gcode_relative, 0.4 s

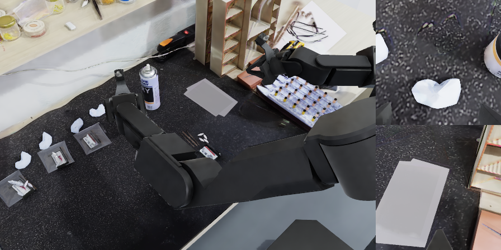R 465 -141 128, 79 20 -58, 24 -97 0, 0. L 648 205 69, 56 -33 -76, -50 -86 0, 67. Camera -66 626 920, 48 -45 -75, -69 -72 0

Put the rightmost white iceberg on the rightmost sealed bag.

T2 G91 G1 X25.5 Y-9.3 Z-23.4 A0.0 B0.1 C2.7 S68.0
